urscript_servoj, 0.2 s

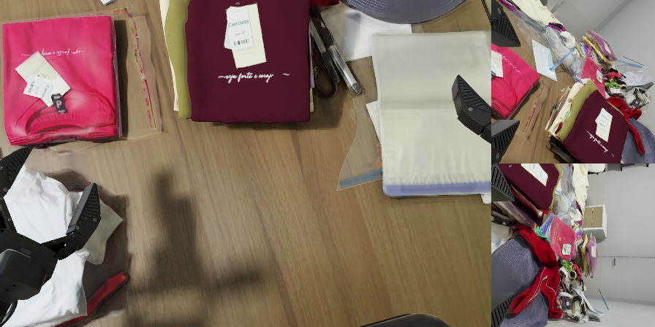R joints 31 -9 -53 -160 -38 55 32, 379 -337 226, 93 27 -26, 28 -96 0, 108. L joints 42 40 36 -153 8 28 -34, 390 240 183, 81 -43 -39, -58 -57 -58, 91. Camera 190 39 860, 20 -5 -98, -27 -96 0
servoj([0.5431, -0.1571, -0.9320, -2.7988, -0.6636, 0.9588, 0.5660]) # right
rq_move(0) # right
servoj([0.7375, 0.6994, 0.6342, -2.6758, 0.1429, 0.4813, -0.5871]) # left
rq_move(40) # left

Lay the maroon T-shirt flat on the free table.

servoj([0.7282, 0.8330, 0.5651, -2.6689, 0.0518, 0.4615, -0.5733]) # left
rq_move(58) # left
